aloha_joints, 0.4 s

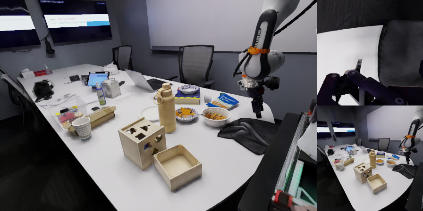R joints -39 31 -8 -143 -32 160 -24, 239 -292 44, -32 -4 -95, -15 99 1, 87. Camera 75 565 495, 67 -60 -43, -70 -71 -10
[-0.678, 0.536, -0.133, -2.496, -0.565, 2.791, -0.417, 1.00]

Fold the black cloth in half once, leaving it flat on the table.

[-0.685, 0.535, -0.131, -2.491, -0.576, 2.805, -0.423, 1.00]
